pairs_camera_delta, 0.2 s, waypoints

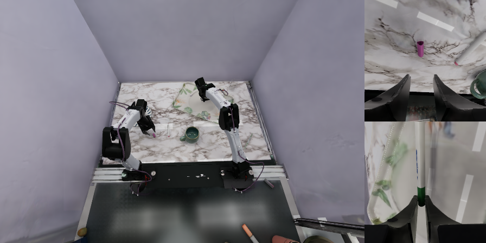R 196 -190 1135, 48 -5 87, 14 99 -2, 11. L -209 68 981, 14 40 91, 86 -50 9, 37. Camera 959, 0 -49 -87

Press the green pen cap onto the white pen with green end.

R: position x=+4 y=+34 z=+13 rotation rx=-6.9 ry=+2.6 rz=-0.4 grip=-11 | L: position x=+2 y=+1 z=-1 rotation rx=-0.4 ry=-0.1 rz=-0.4 grip=+1
